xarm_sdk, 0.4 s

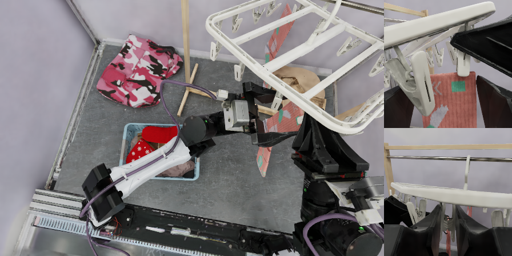R 311 -202 505, 83 19 52, 22 -98 1, 17. L 333 -185 454, 14 -80 58, -97 -22 -7, 74. Camera 149 0 858, 28 5 -96, 17 -99 0
right.set_servo_cartesian([311.3, -202.3, 504.6, 1.0, -58.7, -168.1])
right.set_gripper_position(169)
left.set_servo_cartesian([333.2, -184.6, 454.5, -6.7, -54.3, 108.3])
left.set_gripper_position(726)

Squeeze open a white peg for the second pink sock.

right.set_gripper_position(35)
left.set_servo_cartesian([334.0, -182.1, 464.3, -6.6, -54.1, 108.3])
left.set_gripper_position(626)
